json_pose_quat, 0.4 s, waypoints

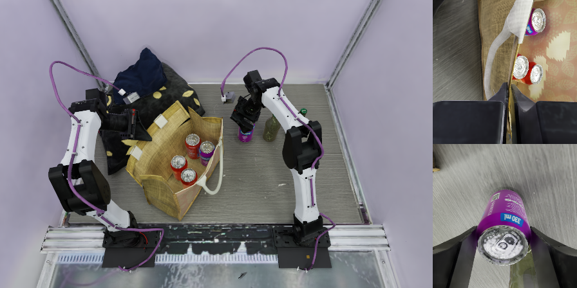R 436 -124 100, 12 37 -92, 93 -36 -2, 66. L 306 242 210, 27 -75 -60, -42 -66 63, 4. Camera -175 -2 971, 51 0 -86, 0 -100 0
{"right": {"position": [0.436, -0.124, 0.100], "rotation": [0.121, -0.809, -0.553, -0.156], "gripper": 0.066}, "left": {"position": [0.306, 0.242, 0.210], "rotation": [0.390, 0.885, -0.140, 0.215], "gripper": 0.004}}

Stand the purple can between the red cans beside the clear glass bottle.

{"right": {"gripper": 0.078}, "left": {"position": [0.306, 0.242, 0.209], "rotation": [0.389, 0.885, -0.141, 0.214], "gripper": 0.000}}
